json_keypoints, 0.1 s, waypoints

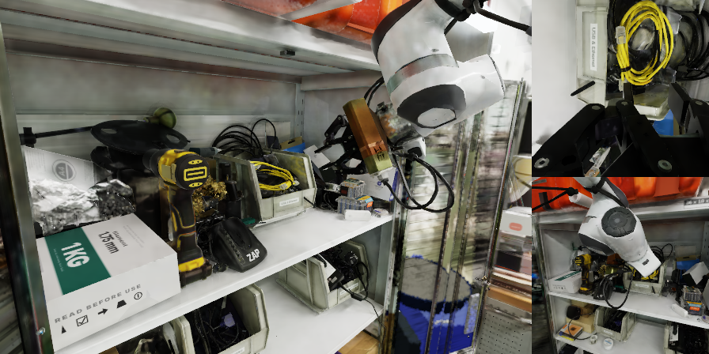R 710 10 187, 83 29 -49, 46 16 87, 37. Camera 161 445 290, 87 -45 -21, -46 -89 1
{"arm": {"points": [610.8, -24.3, 245.7, 696.8, 5.4, 162.3, 723.2, 14.5, 212.4]}}

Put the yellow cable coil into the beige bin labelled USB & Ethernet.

{"done": true}
